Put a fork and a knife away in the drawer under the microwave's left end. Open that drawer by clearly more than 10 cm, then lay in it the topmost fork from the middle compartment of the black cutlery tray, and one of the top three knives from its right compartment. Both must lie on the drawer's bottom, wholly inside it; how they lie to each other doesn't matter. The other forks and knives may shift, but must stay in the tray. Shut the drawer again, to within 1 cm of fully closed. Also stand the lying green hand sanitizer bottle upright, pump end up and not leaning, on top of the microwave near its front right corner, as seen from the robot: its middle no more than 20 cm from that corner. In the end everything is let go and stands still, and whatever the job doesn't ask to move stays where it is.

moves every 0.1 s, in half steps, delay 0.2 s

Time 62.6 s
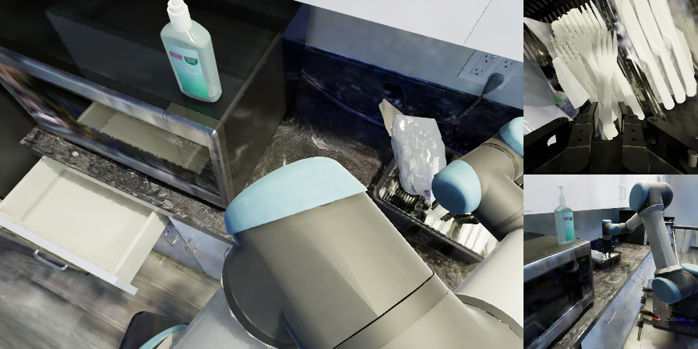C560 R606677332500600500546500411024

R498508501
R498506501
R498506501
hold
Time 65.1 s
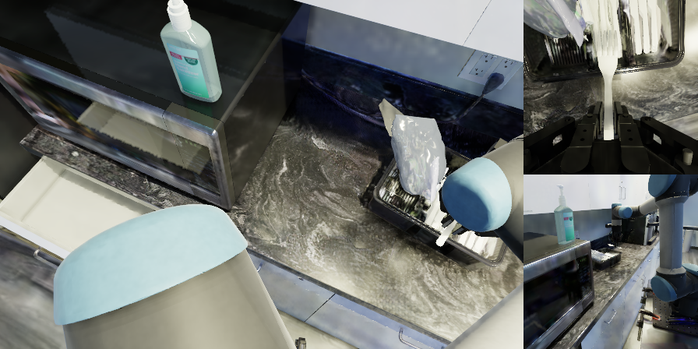C560 R592646311499600500575500434014

R419400378502444499490
R437422405502458499490
R455444436499470498490
R473466462499484498490
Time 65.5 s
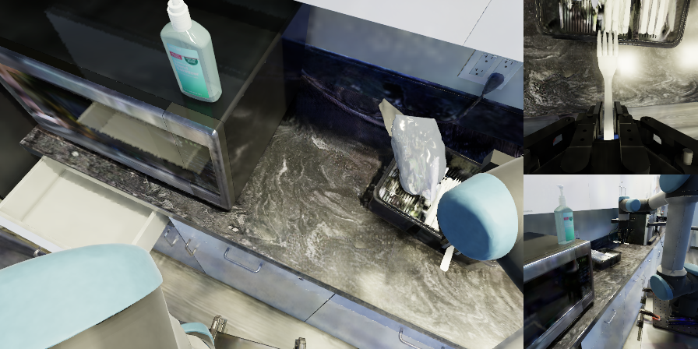C560 R583636298499600500587501452014

R486480480499492498490
R491486489
R496490493
R497492495
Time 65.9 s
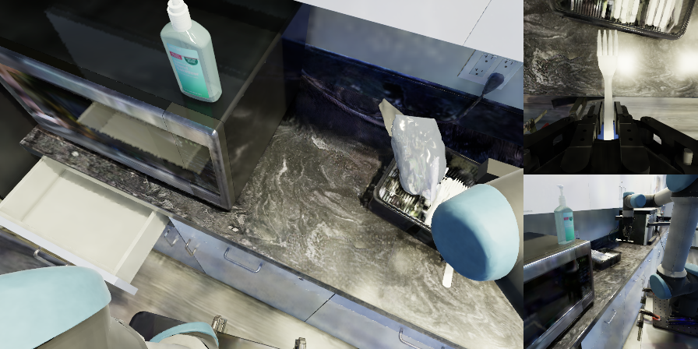C560 R579631292500600500592500460014

R499496498
hold
hold
hold
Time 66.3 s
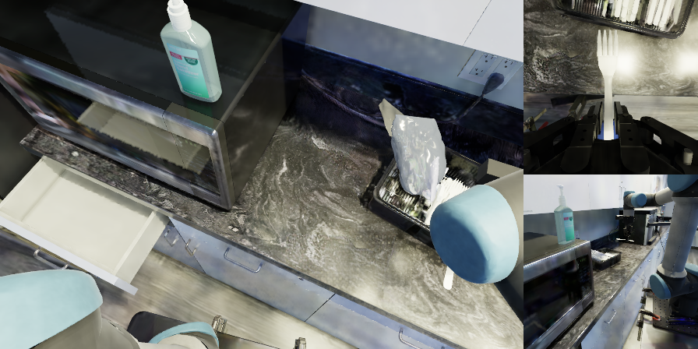C560 R579630291500600500592500461014

hold
R491502508500496500490
R459504524500488500490
R412508547499472498490
R353514570500456496490
R295520585498438492490
R242528586497422490490
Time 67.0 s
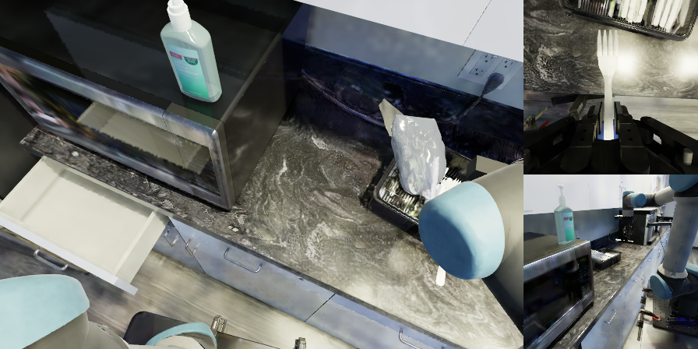C560 R574630294500600499594500465014

R287524564498436492490
R259532551498426492490
R235540530499418491490
R285534517499434491490
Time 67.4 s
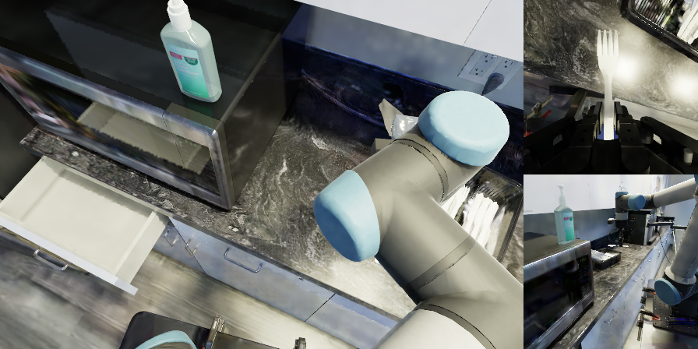C560 R548633303503600499600496491014

R260542497499424491490
R250552472501418490490
R301542473500434493490
R291550451499428491490
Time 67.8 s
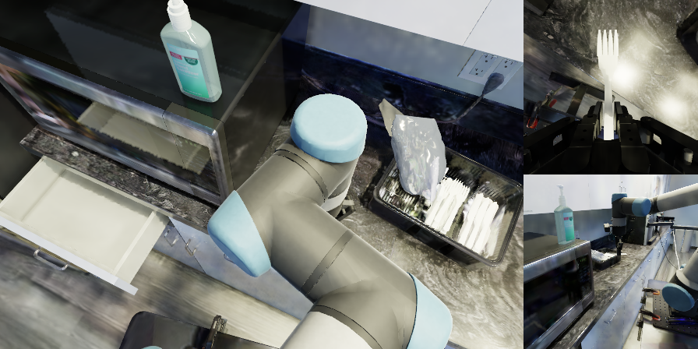C560 R519638306507600500597493522014

R297556433501424490490
R299562418501422490490
R315562409501424490490
R347556413502434492490
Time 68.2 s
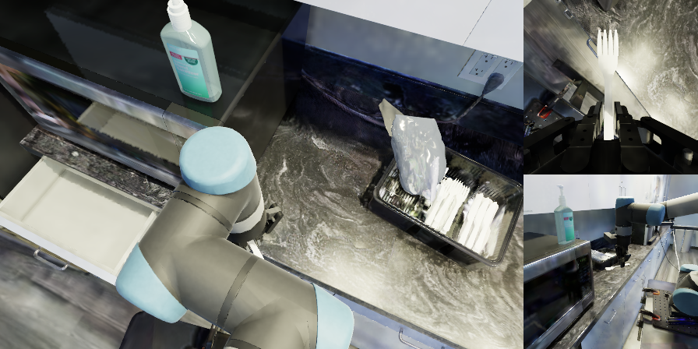C560 R493644301510599503586490550014

R390544430501450495490
R431530453502466496490
R461518472501480497490
R480508486502490499490
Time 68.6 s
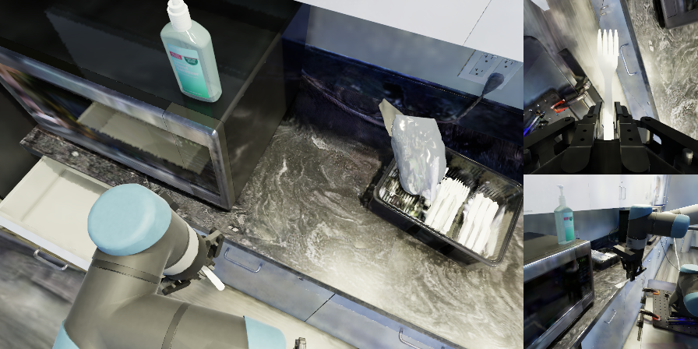C560 R474650291513599506569487572014

R490504494
R495502499
hold
R497500506
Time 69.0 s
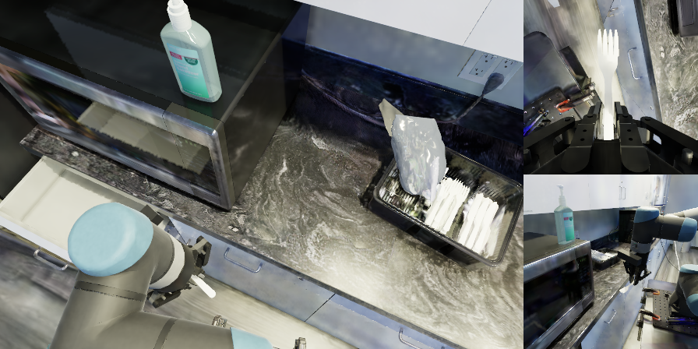C560 R470652288513599507564486575014

R492498521500496500490
R482498545
R468500576502492499490
R452504609502490499490
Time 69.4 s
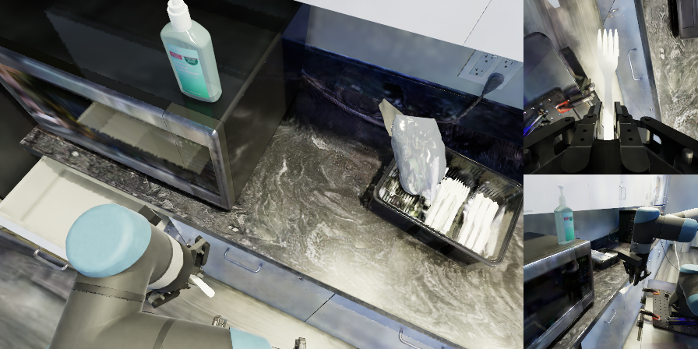C560 R470652289513599508563486576014

R430514638503488498490
R405532662504486500490
R374554678504484500490
R343580687504484500490
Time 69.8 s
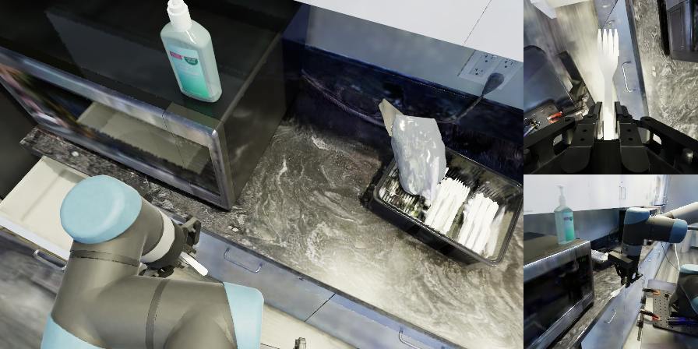C560 R464653300513599509560485578014

R370570646504488500490
R348594640504486500490
R326620630504486500490
R357600600504488500490
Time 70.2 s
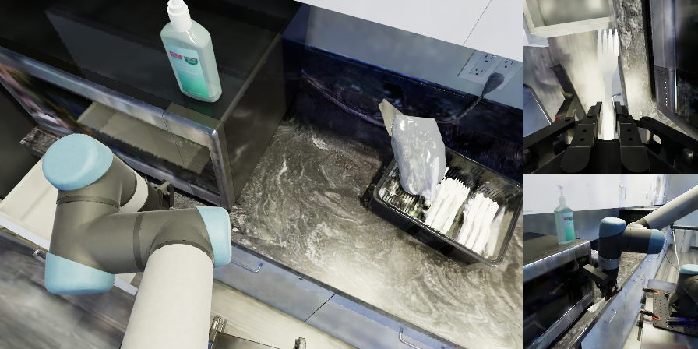C560 R449660321512599512555483582014

R332628593504488500490
R313650581505486501490
R348624561504490500490
R332646549504488500490
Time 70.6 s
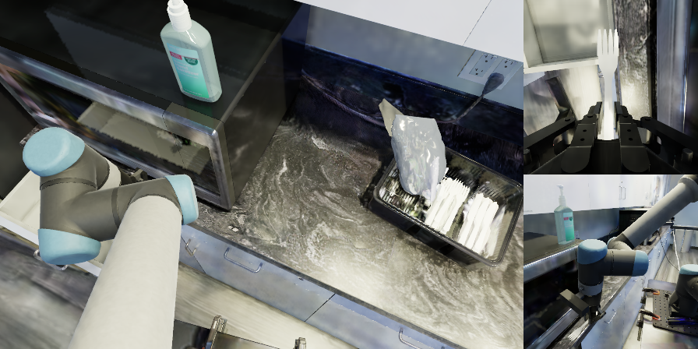C560 R430673334512598514550482585014

R327658534503488501490
R322672521504488502490
R331672508504490502490
R356654499504490502490
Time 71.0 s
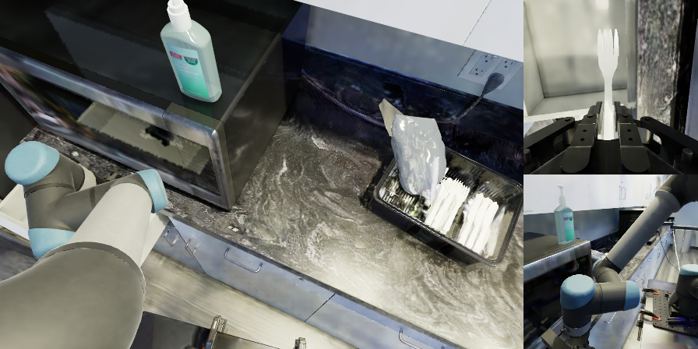C560 R409690340511598517545480587014

R392618494503494501490
R431580494
R461548497
R479526500
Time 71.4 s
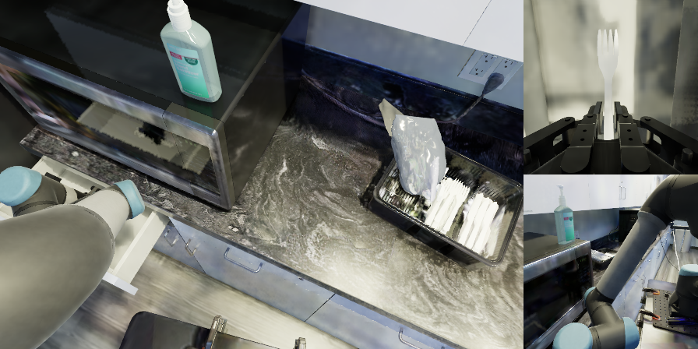C560 R391708340509598518542480589014

R490514503
R495508503
R499504503
hold
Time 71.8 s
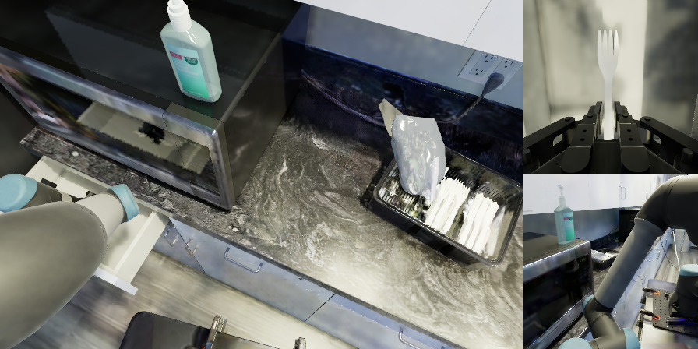C560 R388712340509598519541479589014

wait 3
R501510506
R501520513503500498490
R499530519505500497490
R499536522507500496490
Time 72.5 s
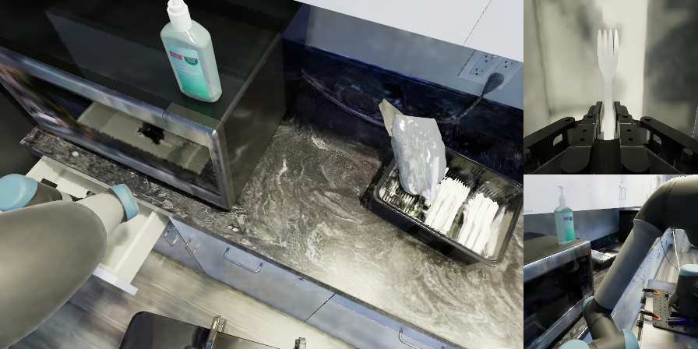C560 R388713340509598519541479589014

R498540524508500498490
R498542524508500498490
R497538523508498498490
R497540523507498496490
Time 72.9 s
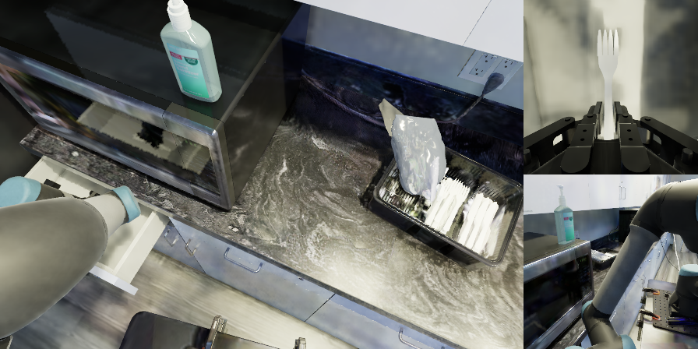C560 R388717343510597521541476588014

R497540523507498496490
R497542523507500496490
R497542523507500496490
R497542523507500496490
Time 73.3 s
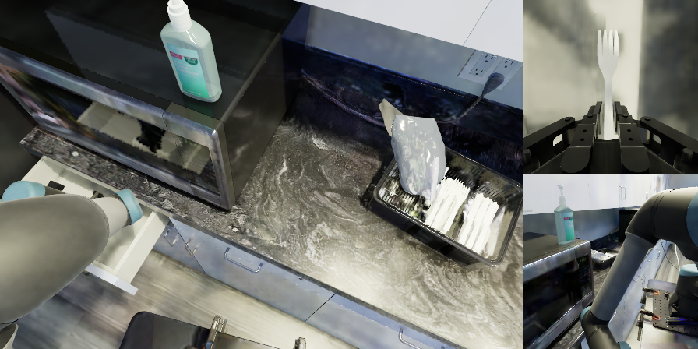C560 R388722346512596524541473587014

R495542524510500497490
R496540521508500498490
R497532515506500499490
R496524509
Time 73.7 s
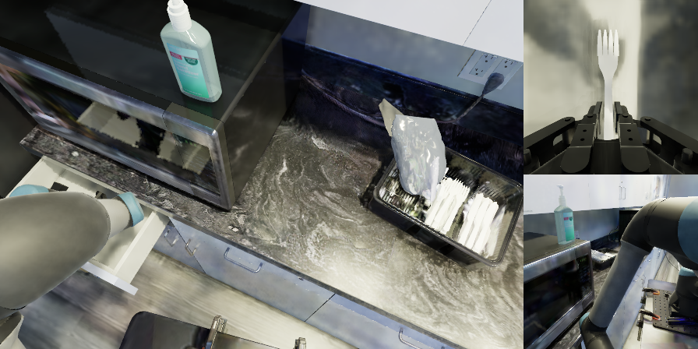C560 R387727349513595527541470586014

R498518504
R498514501
R497510499500498500514
R497506499500498500509
